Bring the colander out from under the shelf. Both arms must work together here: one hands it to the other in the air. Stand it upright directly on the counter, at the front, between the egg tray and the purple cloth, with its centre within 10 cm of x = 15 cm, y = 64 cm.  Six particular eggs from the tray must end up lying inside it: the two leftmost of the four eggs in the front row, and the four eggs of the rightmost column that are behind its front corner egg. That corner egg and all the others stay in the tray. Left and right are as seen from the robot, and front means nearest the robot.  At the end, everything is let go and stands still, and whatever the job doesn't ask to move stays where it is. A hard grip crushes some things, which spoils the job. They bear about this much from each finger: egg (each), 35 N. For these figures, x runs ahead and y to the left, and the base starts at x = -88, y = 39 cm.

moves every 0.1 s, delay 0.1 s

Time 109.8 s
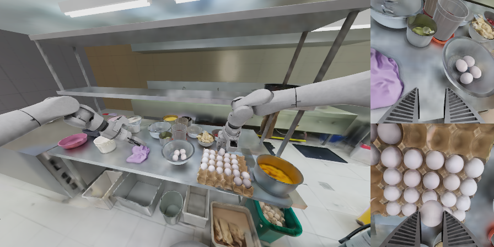C527 R559616381502593536401496513038e620515299 L433610387543579543589469468045e386528272 E500527

R436504529508490499500
R436504529508491499500
R436504528508491499500e461516529
R435505528508491499500e460520526
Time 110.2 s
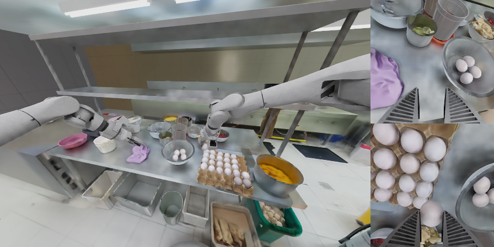C527 R534616394497588547400497500038e606516311 L433610387543579543589469468045e386528272 E500527

R438509526507492499500
R436506526508491500500
R434505527508491500500
R434507527508491500500
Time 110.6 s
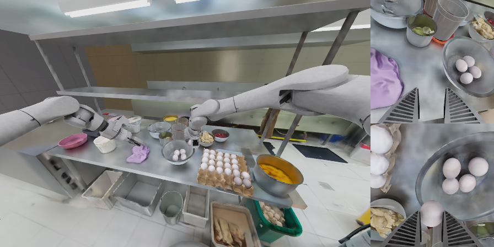C527 R509617406492582557401498489038e589523320 L433610387543579543589469468045e386528272 E500527

R441518523507492500500
R450529517505494500500
R468541509502496500500
R484549502
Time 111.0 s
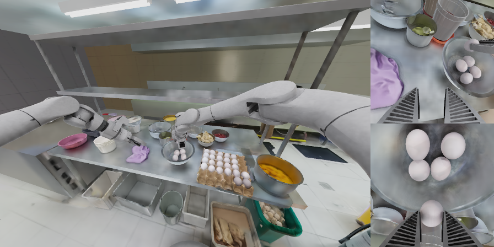C527 R489624415486576563402500480038e572532323 L433610387543579543589469468045e386528272 E500527

R494540499e489532497
R496529497e494524497
R498517497499500500516
R498508498500500500516
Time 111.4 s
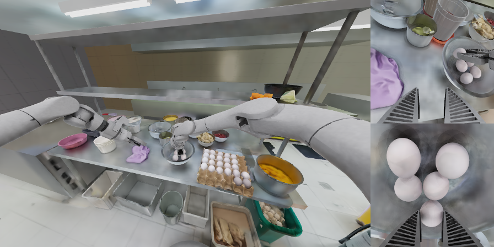C527 R486637416486576563402500479041e567542322 L433610387543579543589469468045e386528272 E500527

R498504499500500500509
R499503499
R499502499
R500502499
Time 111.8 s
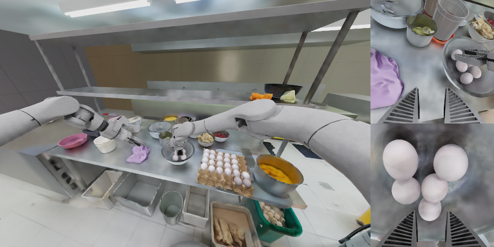C527 R486638416486576563402500479051e567543322 L433610387543579543589469468045e386528272 E500527

R500503498
R499502498
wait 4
R501487499
R502473499
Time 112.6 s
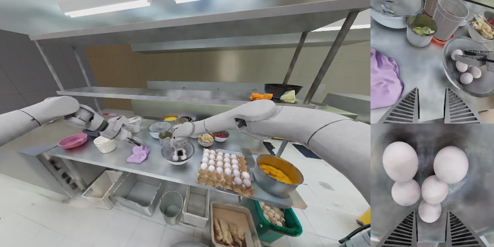C527 R486639415486577563402500479051e567542322 L433610387543579543589469468045e386528272 E500527

R511457496499501501500
R520450491498502501500
R540463481496505501500
R555479471494508501500
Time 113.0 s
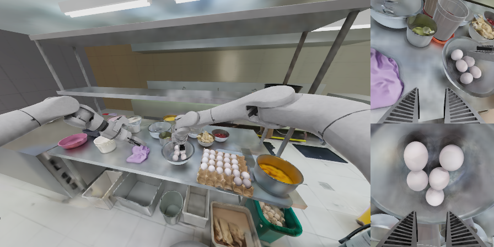C527 R492625410487579560402500480051e576533322 L433610387543579543589469468045e386528272 E500527

R563490467492510501500
R564494467492510501500
R565497466492510501500e552495479
R564497465492510501500e551496475
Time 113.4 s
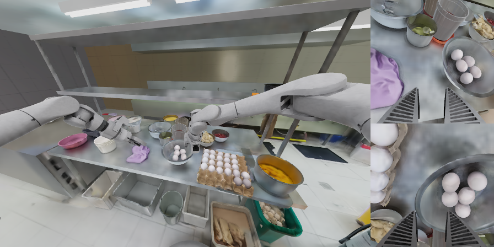C527 R516623396494585552400498492051e595526317 L433610387543579543589469468045e386528272 E500527

R563497464491510502500
R564497464491509501500
R563497464491509501500
R562497463491510501500
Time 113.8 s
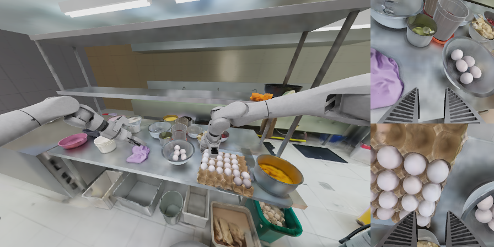C527 R542623381500591541400497505051e614525306 L433610387543579543589469468045e386528272 E500527

R562497464492510501496
R562497464492510501500
R561498463492510502500
R560498463492509502500
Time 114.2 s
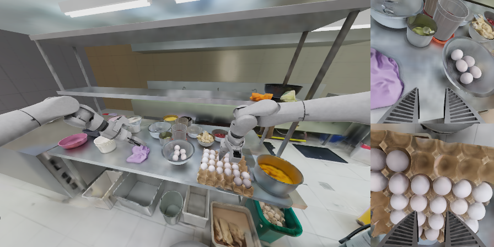C527 R567623365504596529402499518048e628526290 L433610387543579543589469468045e387528272 E500527

R554504466493508502500e520509456
R548510471495507502500e514510460
R532509486499504501500
R519512494
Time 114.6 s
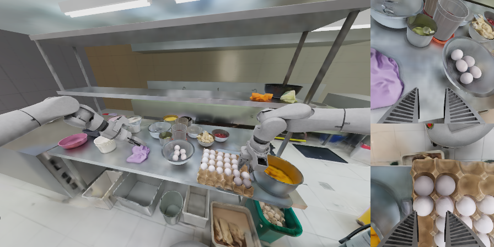C527 R589628351506598519404501527048e636530274 L433610387543579543589469468045e387528272 E500527

R507508496
R501503497
hold
hold
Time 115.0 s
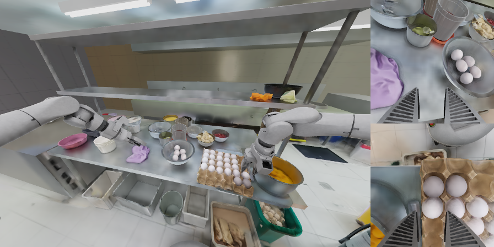C527 R592630351506598519404500528048e637533270 L433610387543579543589469468045e386528272 E500527

hold
R499507499
R500514500
R501516501
R501515502
R501512502e499490505
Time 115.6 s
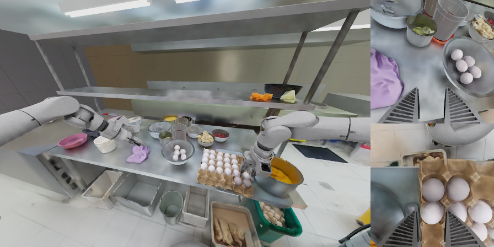C527 R592635351505598519404500528048e637533270 L433610387543579543589469468045e386528272 E500527

R501509501e499487505
R503497507501500499495
R502496506501500500495
R500497504501500500495
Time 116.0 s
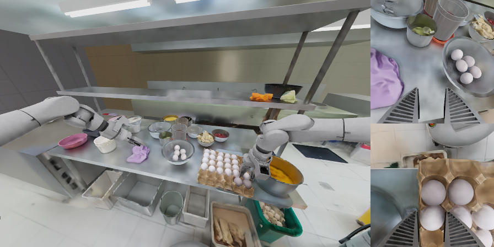C527 R592638350505598518404500528044e637530272 L433610387543579543589469468045e386528272 E500527

R500498502501500500495
R501498502501501500495
R500498502500501500495
R500499502500500500495
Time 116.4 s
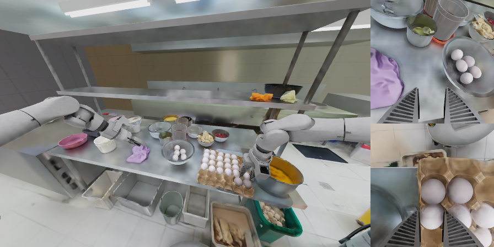C527 R592638351505598519404500528040e637530272 L433610387543579543589469468045e386528272 E500527

R500499501500500500495
R500499501500500500508
hold
hold
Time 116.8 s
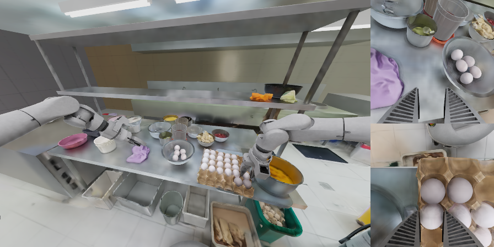C527 R592638351505598519404500528040e637530272 L433610387543579543589469468045e386528272 E500527

hold
R500488500
R500475500
R494459504
R488450506
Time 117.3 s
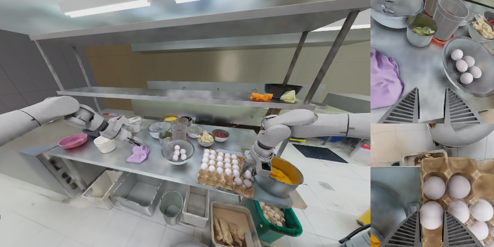C527 R593631351506598518404501528040e636528272 L433610387543579543589469468045e387528272 E500527

R470461516504497500500e493467517
R453475524507494500500e487461529
R443486529508492499500
R437496529508492499500
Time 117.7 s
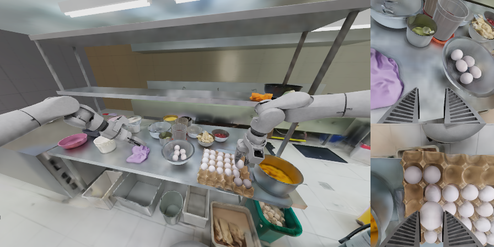C527 R579617359504597525403498524040e633517280 L433610387543579543589469468045e387528272 E500527

R435506525506491499500
R434508523506491499500
R435508524507492499500
R435508525507492499500
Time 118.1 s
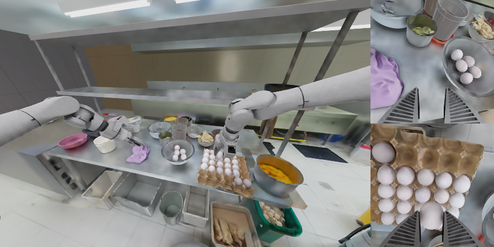C527 R552616371501593537401496512040e620510297 L433610387543579543589469468045e386528272 E500527

R436508526507491499500
R435507527507491499500
R434507527507491499500
R433507527508491499500e453520528
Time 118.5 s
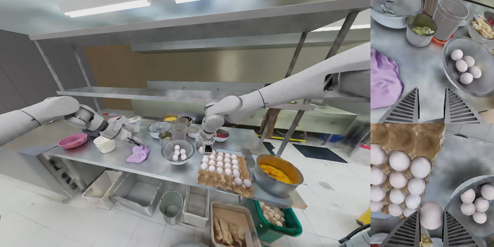C527 R526616383497588547400496501040e603511312 L433610387543579543589469468045e386528272 E500527

R433507526508492499500e452523524
R435509524506492499500
R434508526507491499500
R433508526507491499500
